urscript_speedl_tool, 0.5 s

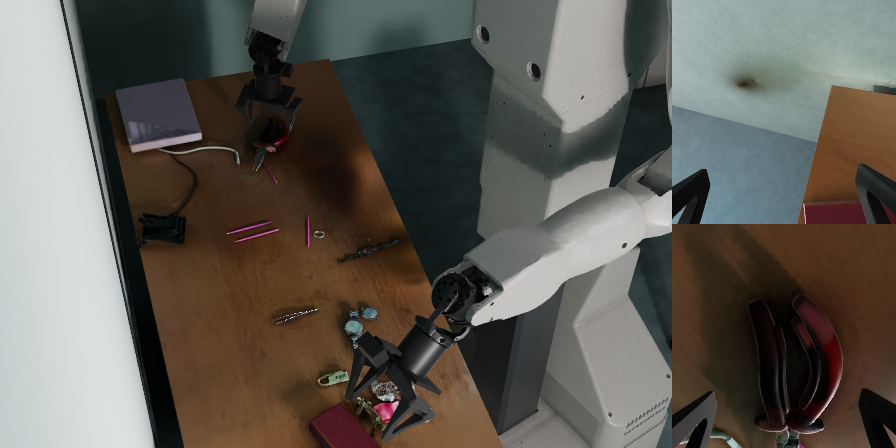R -147 1502 1836, -1 100 1, 95 1 -30, 89. L 49 1262 888, -61 63 -48, -54 12 84, 89. Base. Camera 1544, 0 70 71, 100 0 0

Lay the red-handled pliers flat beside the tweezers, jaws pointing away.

speedl(in_tool([-0.002, 0.000, 0.044, 0.01, 0.00, 0.00]), a=5) # right
rq_move(0) # right
speedl(in_tool([0.000, 0.000, 0.000, 0.00, 0.00, 0.00]), a=5) # left
rq_move(3) # left
set_base([0.000, 0.000, 0.000])
